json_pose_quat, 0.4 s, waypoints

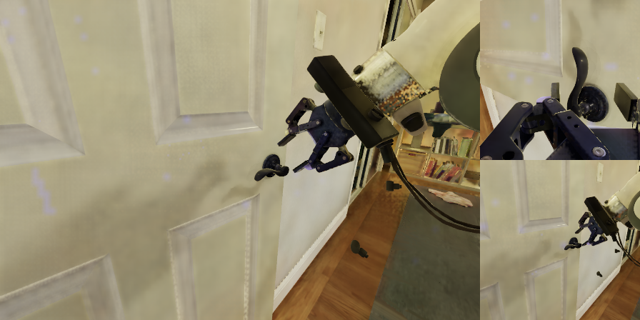R 659 83 195, 71 3 -71, 70 -14 70, 60. Camera 470 448 314, 64 -70 -31, -74 -67 0
{"arm": {"position": [0.659, 0.083, 0.195], "rotation": [0.241, 0.693, 0.610, 0.299], "gripper": 0.060}}

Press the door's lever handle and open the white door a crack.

{"done": true}
